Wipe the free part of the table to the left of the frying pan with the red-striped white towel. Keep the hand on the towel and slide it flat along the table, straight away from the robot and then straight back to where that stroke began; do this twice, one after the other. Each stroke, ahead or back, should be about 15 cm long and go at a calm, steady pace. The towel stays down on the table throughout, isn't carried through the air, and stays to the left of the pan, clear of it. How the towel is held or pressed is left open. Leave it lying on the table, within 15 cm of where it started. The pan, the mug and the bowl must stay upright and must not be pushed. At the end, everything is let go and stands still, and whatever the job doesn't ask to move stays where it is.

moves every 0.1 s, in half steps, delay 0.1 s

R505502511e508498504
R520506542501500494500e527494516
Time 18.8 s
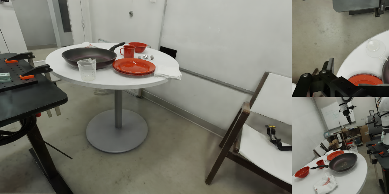C532 R440494390504598480430518569089e337394349

R541514590502498489500e557486534
R556526650503498483500e590482560
R564542712506498479500e620482593
R559564769509496477500e641488629
R543554705504498485500e613494612
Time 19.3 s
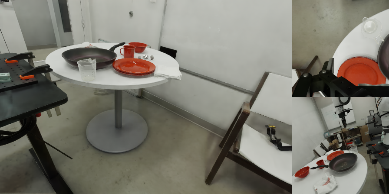C532 R446498413515598486430521569089e345393355

R523572732507498486500e611508638
R498590771515496483500e602526660
R496570714513496487500e577524627
R454596749518494491500e574542650
R418618771524494493500e560562669
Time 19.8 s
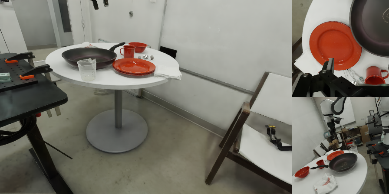C532 R444512458524597496429521567089e362394378

R434590712520496494500e540552636
R392614728519494497500e524570655
R366626724522494500500e509584658
R402594666516496499500e503568620
R380606659517496503500e493576620
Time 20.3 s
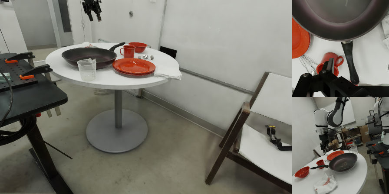C532 R421532499524596512426510566089e368404402

R375602644518496505500e485578608
R373594627518496505500e481576597
R398574596512498504500e482562574
R446544560508500502500e488542547
R488516537
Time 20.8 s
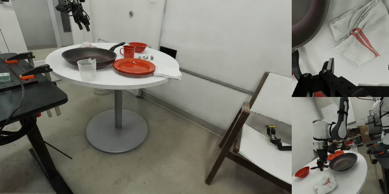C532 R396549521519596522423501564089e365415419

R512500521
R516494513
R512494511
R510496508
R509498506
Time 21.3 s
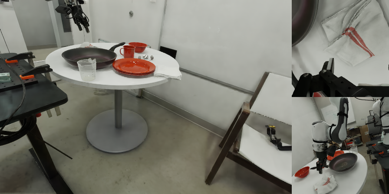C532 R395550524519595524423499564089e365417421

R505500504
R504502502
hold
hold
hold
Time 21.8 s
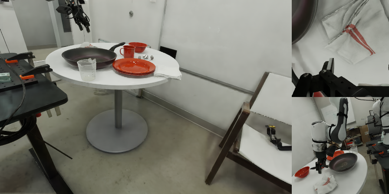C532 R396550525520595524424500564089e365418422

hold
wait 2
R507524514497500499460
R514550529497500499460
R513548527498500501460
R518564534498500501460
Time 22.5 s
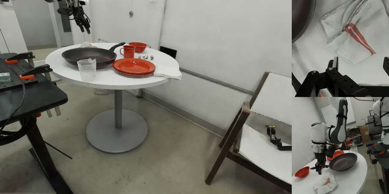C532 R397553526520595524423500564071e365420424

R522572541500500500460
R524576547500500500463
R523584549501500502474
R522590550501500502484
R516570542503500501494
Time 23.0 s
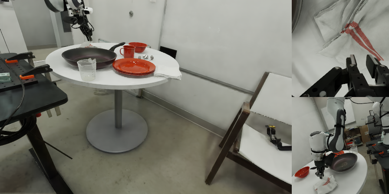C532 R400566531521595522424502565022e367431431

R509560532
R504552524
R502544518
R502542513
R501536512
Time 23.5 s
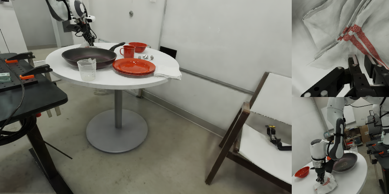C532 R402576535521595522424502564018e369440436

R499538506
R498536504
R497536502
R505532511
R513530520503500501500
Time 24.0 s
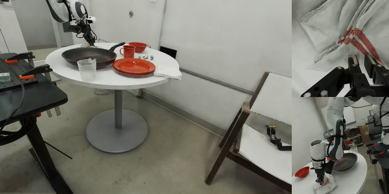C532 R403578536521595523424501564018e369443437

R526530536506500498500
R537530545508500497500
R544530552508500497500
R549528556508500497500
R552528559507498496500
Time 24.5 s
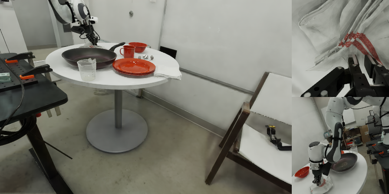C532 R407578543523594527424500565018e370447438

R553528558507498496500
R552526559506498494500
R553526558506498494500
R552526559504496495500
R552526559504496495500
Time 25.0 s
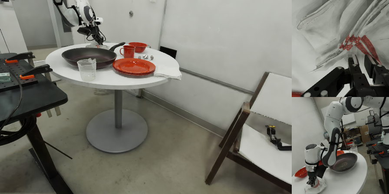C532 R416578553527591532424500565018e373457440

R553526561504498495500
R551526562505498497500
R544526555505498497500
R537526548
R514524522
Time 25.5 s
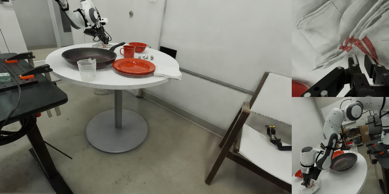C532 R425578563532588535424501565018e375469441

R493522497499498506500
R473520470494498509500
R457516449492498510500
R441514433489498512500
R430512417487498513500
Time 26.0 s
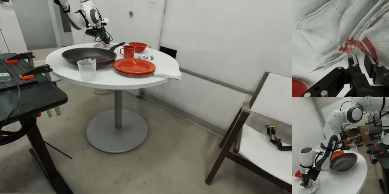C532 R426578564532587536424501565018e376471441

R424512407486500514500
R422510401484500516500
R421510396484500516500
R423510395486500514500
R421510396486502514500
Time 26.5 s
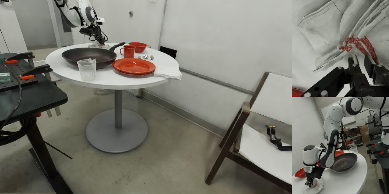C532 R417578555527591532423501564018e373459441

R425510398486502512500
R436510415488502511500
R442510421489500509500
R450510428489500509500
R455510432491500508500
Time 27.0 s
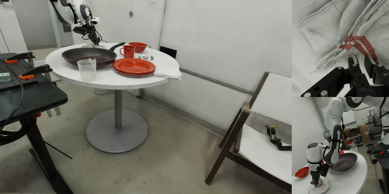C532 R409578545524593527423501564018e371450439

R456510438491500508500
R461510444493500507500
R464510449494500506500
R463510452494500506500
R463510452494500506500
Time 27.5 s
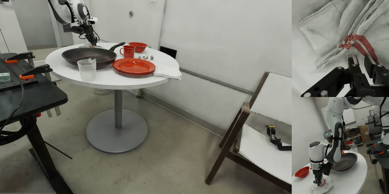C532 R405578540522594525423501564018e370446438

R463508452494500506500
R465508454494500506500
R470508458494500506500
R473508463496500505500
R476508468496500505500
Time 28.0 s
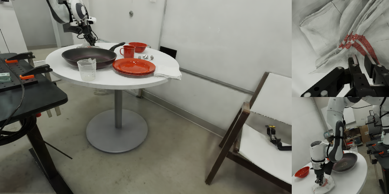C532 R403578538521595524423501564018e369444437

R477508469
R478508471
R478508471
R481508474
R485508481
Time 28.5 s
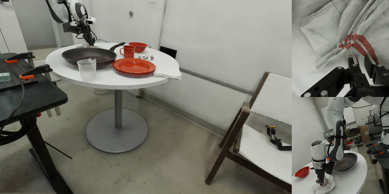C532 R402579536520595523423500564018e369443437

R491508487
R496506493
R499506496
R502506499
R502506499
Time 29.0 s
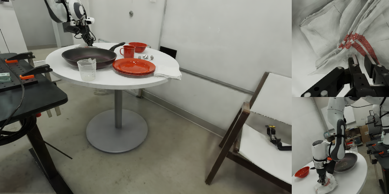C532 R400579534519596523423500564018e369441437

R503506501
R503506501
R503506501
R503506501
R503506501
R503506501
R503506501
R511514512502502499500
R520524523
R535524542505502497500
R552522559508502494500
R565522577509502492500
R574524585511500491500
R579524589511500491500
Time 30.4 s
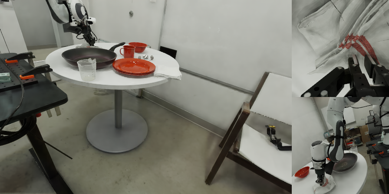C532 R403579538520595525424499565018e370444437

R579522589509500489500
R580524588509498489500
R579522589508498487500
R578524588507496488500
R578522588507496488500
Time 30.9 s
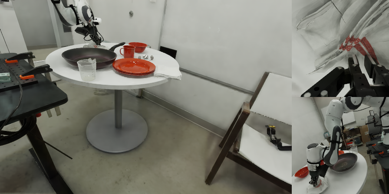C532 R413579549524592531425498566018e373454440

R578522588507496488500
R576524586509496489500
R568524577508498490500
R559524571507498493500
R534522540
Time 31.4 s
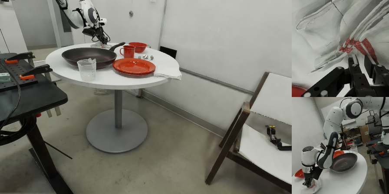C532 R423578561530589535424500565018e375466441

R512520514500496500500
R488518486495496503500
R472514466493496504500
R457512447490496507500
R446510433488496508500
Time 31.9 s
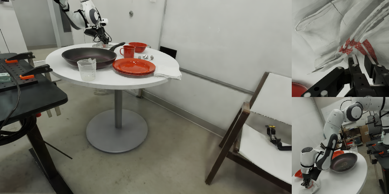C532 R424579563530588536424499565018e376469441

R436510422487498509500
R436510418485498510500
R436510415485500510500
R438510414487500509500
R439510416487500509500
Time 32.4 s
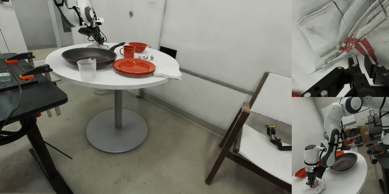C532 R415579553525591532423499564018e373457440

R441510415487500509500
R442510416486500507500
R443510418487500506500
R450510428489500505500
R457510435490500507500
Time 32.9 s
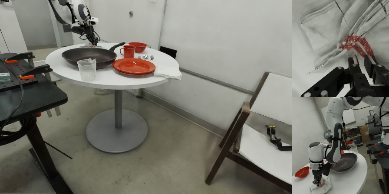C532 R405579541521594526423499564018e371447438

R472506454493502504500
R484502469
R493490483
R499478491
R499448496
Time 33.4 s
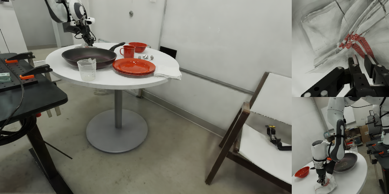C532 R400579534519596523424499564018e369441436

R501418497
R497388495501500497540
R496366491499500498540
R494366484499500498540
R491376479499500498540
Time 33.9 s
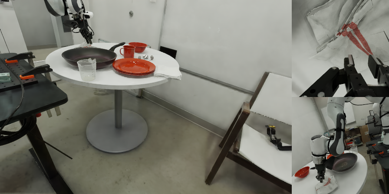C532 R398568532518596523424499565036e368433432

R496410483499500498540
R502442489499498498539
R508464497499498498529
R512476504499498498520
R514478510499498498510
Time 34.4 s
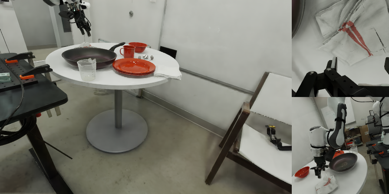C532 R396557529518596523424499565084e367424426

R514476514
R514476514
R512480514
R508490512
R503498508
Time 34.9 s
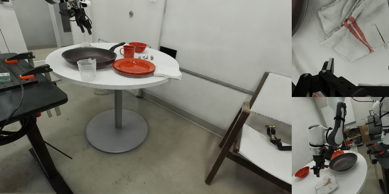C532 R397554530519596522423500564089e367423426

R499504503
R497508502
R497508502
R498508501
R499506503
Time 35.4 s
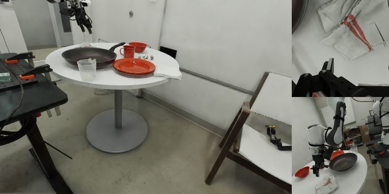C532 R397554530519596522423500564089e367422425

R501506502
R501504502
R501502504
R501500504
R501500504
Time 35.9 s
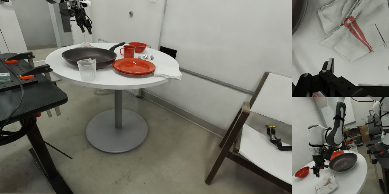C532 R397554530518596522423500564089e367423426

hold
hold
hold
hold
hold
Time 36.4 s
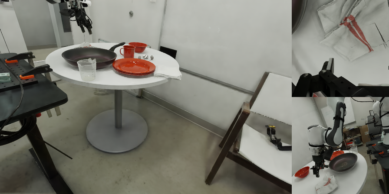C532 R397554530518596522423500564089e367423426

hold
hold
hold
hold
hold
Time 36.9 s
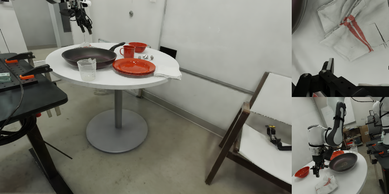C532 R397554530518596522423500564089e367423426

hold
hold
hold
hold
hold
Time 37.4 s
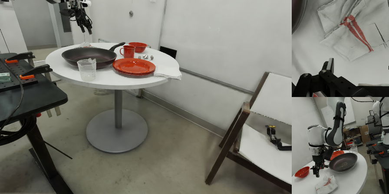C532 R397554530518596522423500564089e367423426

done
